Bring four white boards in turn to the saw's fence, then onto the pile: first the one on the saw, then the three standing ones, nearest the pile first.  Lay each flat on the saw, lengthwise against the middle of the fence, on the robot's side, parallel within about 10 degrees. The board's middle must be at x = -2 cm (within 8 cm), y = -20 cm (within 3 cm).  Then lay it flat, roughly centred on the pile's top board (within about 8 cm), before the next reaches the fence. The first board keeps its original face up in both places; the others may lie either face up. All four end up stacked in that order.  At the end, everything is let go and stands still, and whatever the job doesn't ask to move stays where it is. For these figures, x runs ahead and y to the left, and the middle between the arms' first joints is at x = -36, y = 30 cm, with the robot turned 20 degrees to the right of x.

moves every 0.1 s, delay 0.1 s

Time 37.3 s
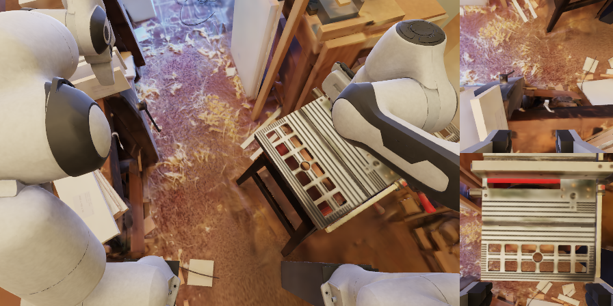C568 R572651333501600500552499415077e591560221 L404673390488599494527497404036e434576286

L475536546509490503500
L475537545507491503500
L479535539504493503500
L483532533503494502500
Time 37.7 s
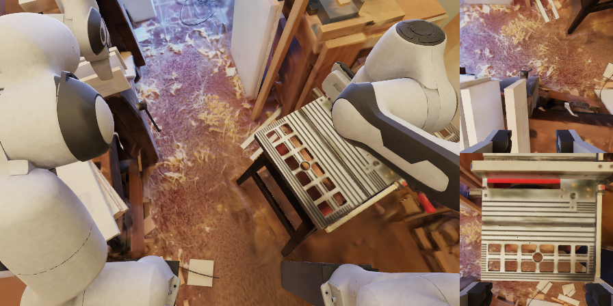C568 R572651333501600500552499415077e591560221 L396677401487599503535508407036e432582292

L489527524502495502500
L494522516501496501500
L497519511500497501500
L499517508500497501500
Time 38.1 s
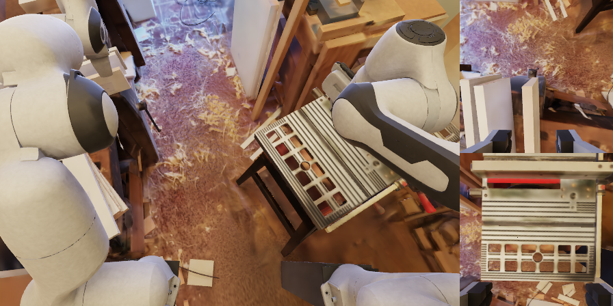C568 R572651333501600500552499415077e591560221 L393680406486599505537510408036e430586297

L499517506500497501500
L499518505499497501500
L499518505
L499513505
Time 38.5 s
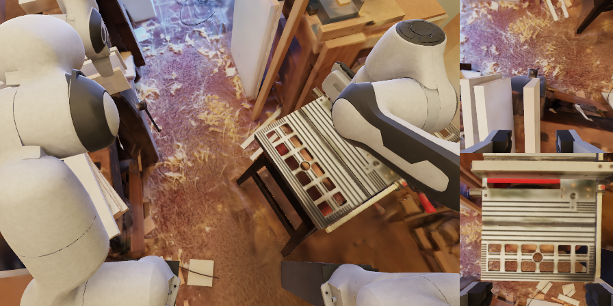C568 R572651333501600500552499415077e591560221 L393682407486599505538510408036e430587298

L499507504
L500501502
L500496500
L501495499
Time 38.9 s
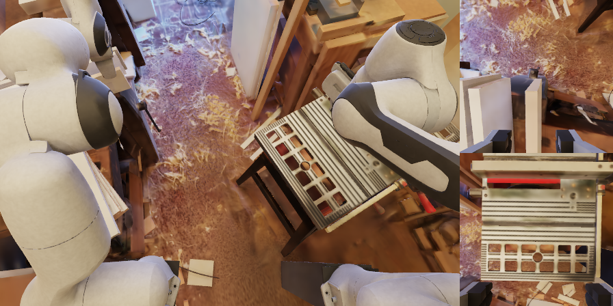C568 R572651333501600500552499415077e591560221 L392686409485599504539510409036e430590300

L501496498
L502498497
L502498496
L502498496
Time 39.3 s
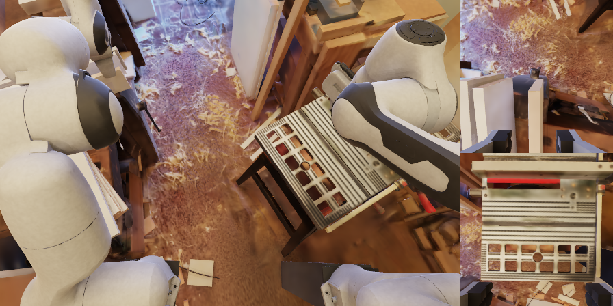C568 R572651333501600500552499415077e591560221 L392685409485599505539511409036e430590300

L501499496
L501499496
L500499496
L498503496
L496507497
L492515498
L489521501
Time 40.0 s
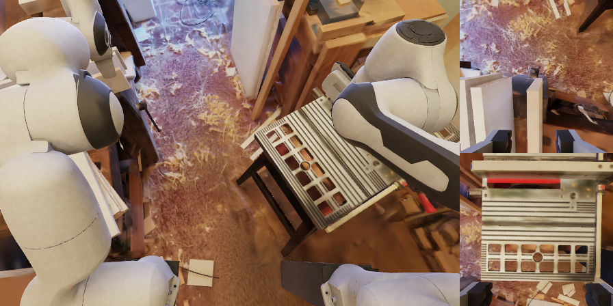C568 R572651333501600500552499415077e591560221 L392686409485599504539510409036e430590300

L487527503
L487532506
L489533508
L492533509
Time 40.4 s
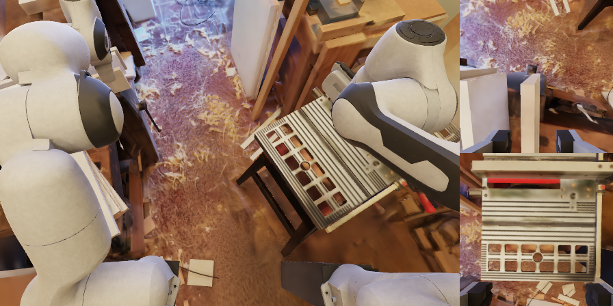C568 R572651333501600500552499415077e591560221 L390691407484599503540509409036e430592301

L494531509
L496529509
L496526507501501498500
L496525506
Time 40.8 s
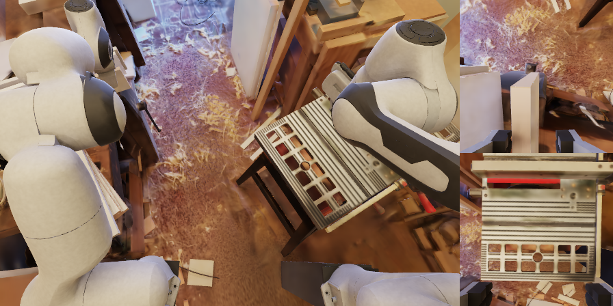C568 R572651333501600500552499415077e591560221 L389698407484599502540508409036e429595304

L496524505501501498500
L497524505500502498500
L497522505500502497500
L498520505501502497500
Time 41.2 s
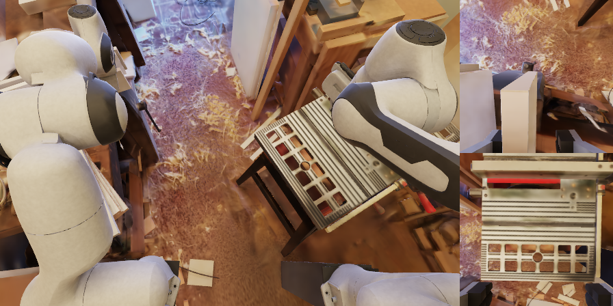C568 R572651333501600500552499415077e591560221 L388703405484599500540507409036e429597305

L498516507501502497500
L498512508502502498500
L498510509502502498500
L498509509502502498500
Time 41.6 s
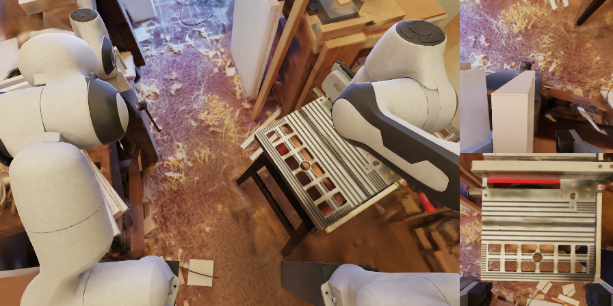C568 R572651333501600500552499415077e591560221 L388705405484599499541506409036e429598305

L498509509502502498500
L498509509502502498500
L498508509502502498500
L498506507
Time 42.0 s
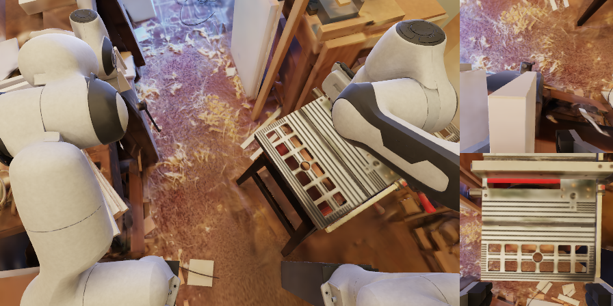C568 R572651333501600500552499415077e591560221 L388706405485599500540506409036e428599306

L499504505
L500501503
hold
hold
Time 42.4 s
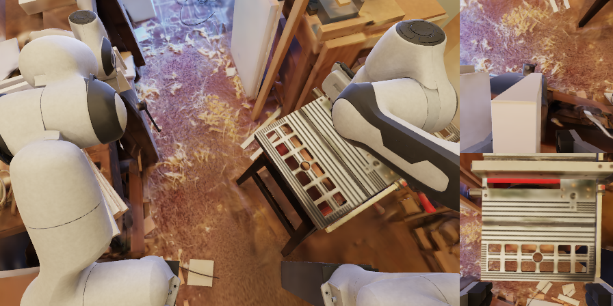C568 R572651333501600500552499415077e591560221 L387707407486599502539507408036e427601307

L501499498
L501499498
L501499498
L501499498
L501499498
L501499498
L501499498
L501499498500500500463
L501499498500500500463
L501499498499500500479
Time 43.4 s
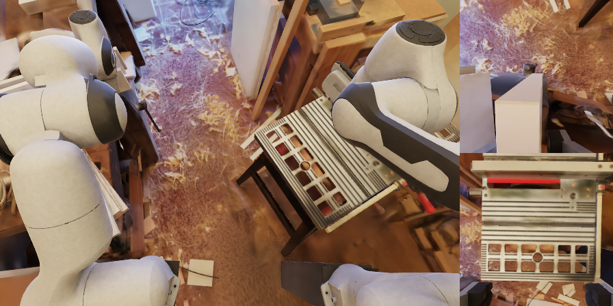C568 R572651333501600500552499415077e591560221 L387707407486599502539507408018e427601307

L501500498499500500485
L501500498499500500485
L501500498499500500485
L501498497
L501497496498500502490
L502492495498500504490
L502488493497499506490
L502481491496499509490
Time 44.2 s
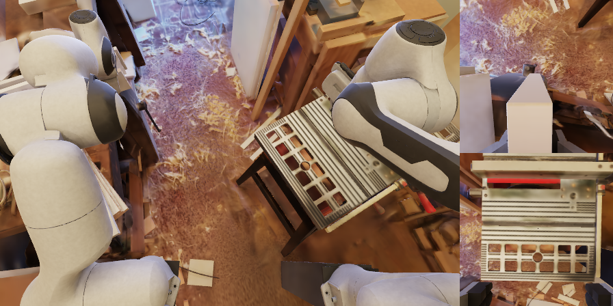C568 R572651333501600500552499415077e591560221 L388707407486599501539507408015e427601307

L501474490495498512490
L499464489495498514490
L497456489496498514490
L496445487497498513490
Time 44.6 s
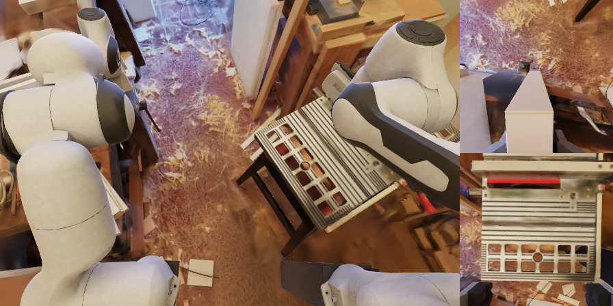C568 R572651333501600500552499415077e591560221 L391705405481598497539504408015e431599306

L495438485498498511490
L495431482499498509490
L496427479500499508490
L496426478500499508490
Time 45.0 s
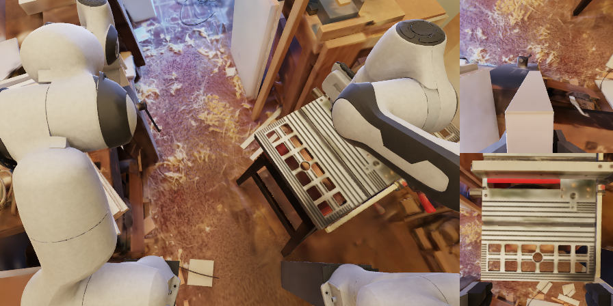C568 R572651333501600500552499415077e591560221 L392692403476597494539504408015e435592301

L497427477500499508490
L497436479500498507490
L497446482500498507490
L495462487500498507490
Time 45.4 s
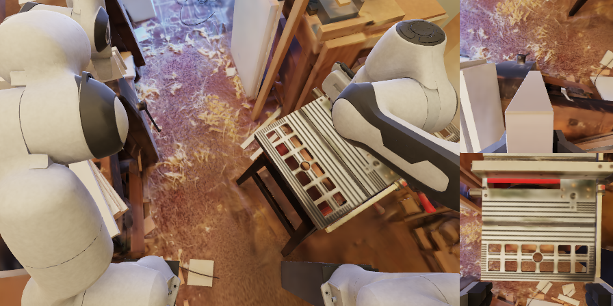C568 R572651333501600500552499415077e591560221 L394675398475597494538504408015e436582293

L493475492500498507490
L492484495500499507490
L491487497500499507490
L490487498500499507490
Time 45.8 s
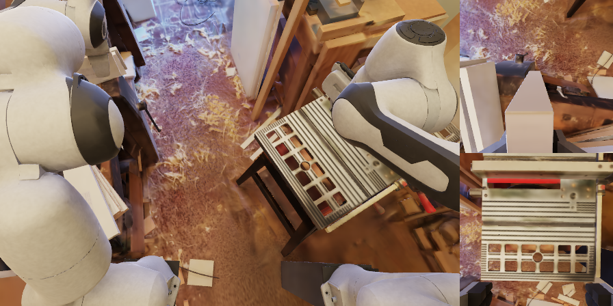C568 R572651333501600500552499415077e591560221 L395671396475597494539504408015e436579290

L490485499501499507490
L492485500501499506490
L495488500501499504490
L497492500
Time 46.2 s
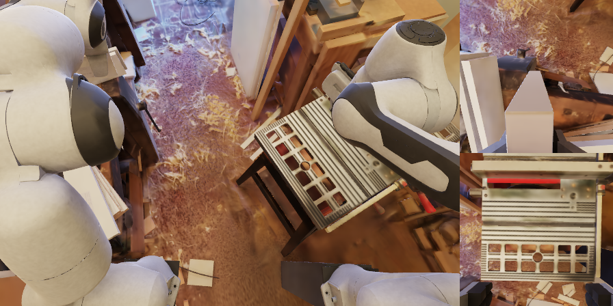C568 R572651333501600500552499415077e591560221 L393668395471595494539506408015e436579290

L499497499
hold
L500503500
L500503500
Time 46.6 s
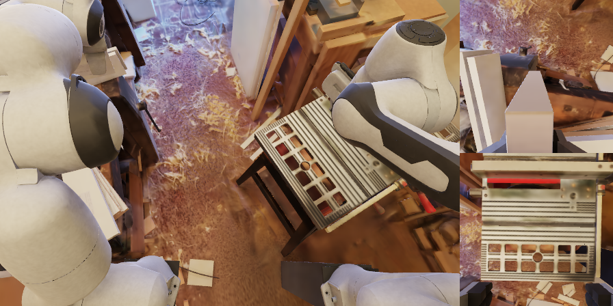C568 R572651333501600500552499415077e591560221 L392666395470595494540507408015e437578289

L500503500
L500502501
L500502501
L500501502
L500501502
L500501502
L505501500498499499490
L510501498496498497490
L519500495493495494490
L528498494490493491490
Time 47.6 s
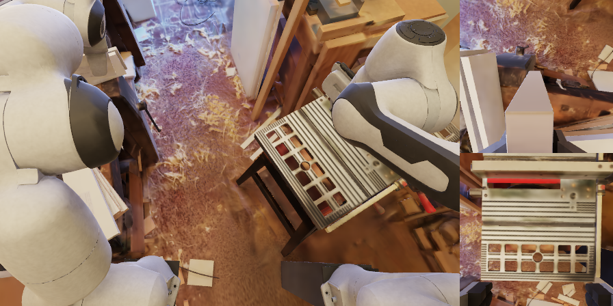C568 R572651333501600500552499415077e591560221 L393667394470595491540504409015e437578289

L538496494487491487490
L545496495486489485490
L548497495484488483490
L550499495483487482490
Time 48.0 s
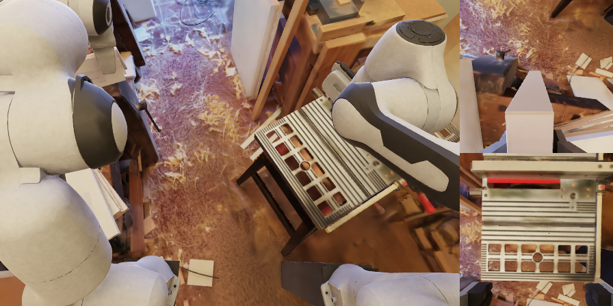C568 R572651333501600500552499415077e591560221 L403665389480595476547487413015e438579290

L551500495483486482490
L551501496482486482490
L551500496482486481490
L551499496482486481490
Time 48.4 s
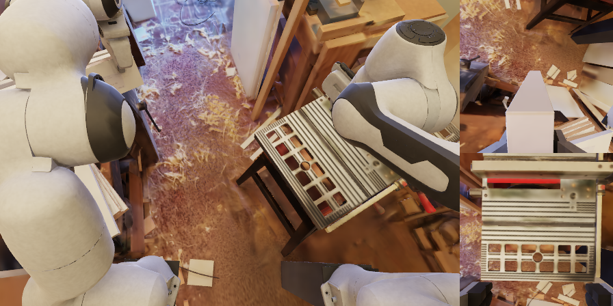C568 R572651333501600500552499415077e591560221 L418664384498590457555465424015e439583294

L551499496483485480490
L551499496483485480490
L554500498483484480490
L556500499484483479490
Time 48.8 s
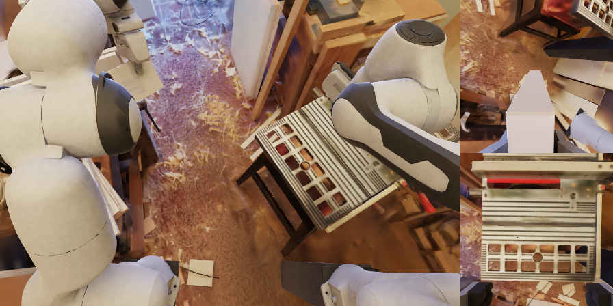C568 R572651333501600500552499415077e591560221 L432664380518580443557444439015e439588299

L560502503485482479490
L563504505486481479490
L567506509487480479490
L569507511488479479490
